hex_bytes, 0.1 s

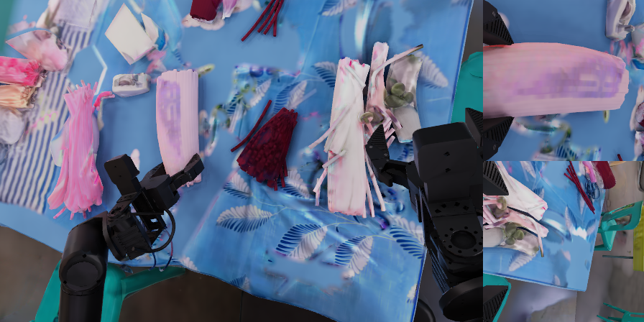R 47 565 179, -7 59 81, 100 1 8, 108. L -463 696 183, -8 77 64, 99 -1 13, 85. Camera 720, -39 89 22, 92 40 0

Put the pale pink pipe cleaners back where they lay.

800800800800800800000800800800800800800006
